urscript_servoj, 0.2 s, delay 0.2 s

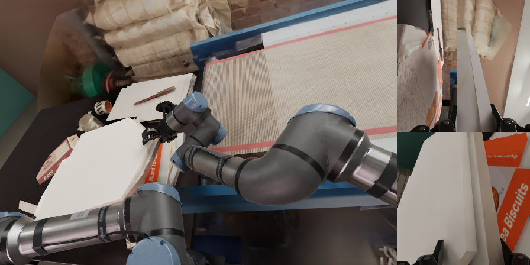R joints -26 -169 -34 -14 125 46, 429 612 232, -23 83 -50, 45 -37 -81, 65. L joints 26 -165 -37 -159 38 89, 44 1003 230, 98 -20 1, 0 3 100, 39. Camera -7 5 899, 53 44 -73, 26 -90 -35
servoj([-0.4566, -2.9498, -0.6001, -0.2472, 2.1834, 0.8039]) # right
rq_move(66) # right
servoj([0.4551, -2.8736, -0.6530, -2.7754, 0.6573, 1.5509]) # left
rq_move(140) # left

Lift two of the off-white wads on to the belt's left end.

servoj([-0.4582, -2.9465, -0.5947, -0.2439, 2.1879, 0.8070]) # right
rq_move(180) # right
servoj([0.4540, -2.8555, -0.6643, -2.7790, 0.6558, 1.5602]) # left
rq_move(255) # left
